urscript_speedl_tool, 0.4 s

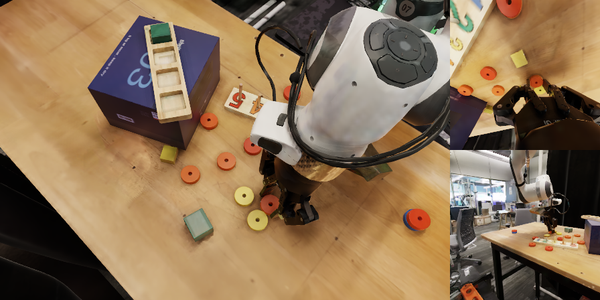R 83 534 173, -19 98 -8, 37 0 -93, 35. Camera 556, 0 89 46, 100 0 0

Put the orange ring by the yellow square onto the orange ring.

speedl(in_tool([0.094, 0.057, -0.076, 0.05, 0.01, 0.19]), a=5)
rq_move(255)
